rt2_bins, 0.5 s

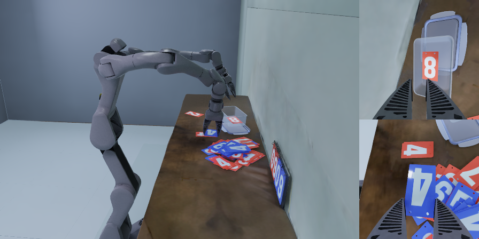R 548 -12 107, -10 29 -95, 100 4 -9, 74. L 689 471 198, 41 14 -90, -85 -30 -43, 35. Camera 535 -1768 830, -9 93 -34, 99 10 0

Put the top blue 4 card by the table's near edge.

0 105 143 118 128 125 200 105 128 128 128 128 128 128 178
